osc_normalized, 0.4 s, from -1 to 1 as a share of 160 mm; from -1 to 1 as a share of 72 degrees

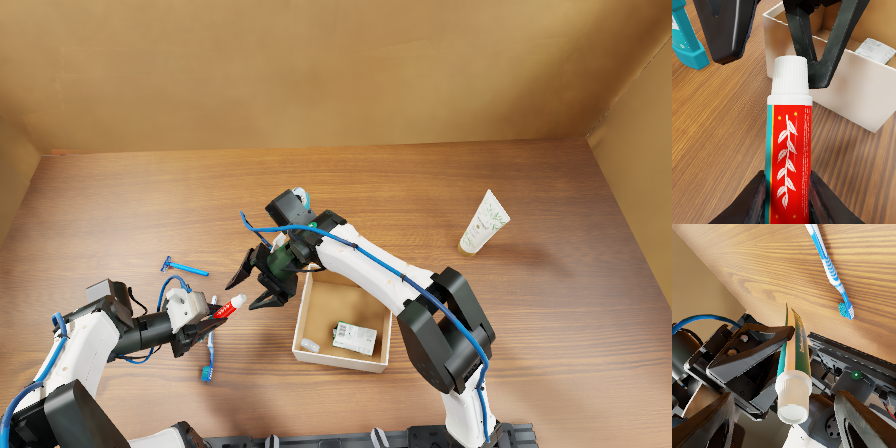R 269 154 161, -34 77 -54, -46 -63 -62, 57. L 243 208 121, 34 -79 -51, -91 -40 1, 22. Camera 26 -2 854, 49 -3 -87, -5 -100 1

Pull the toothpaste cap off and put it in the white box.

[-0.003, 0.000, 0.003, 0.000, 0.000, 0.000, -0.19, -0.003, -0.006, 0.002, -0.002, 0.003, -0.003, 0.82]
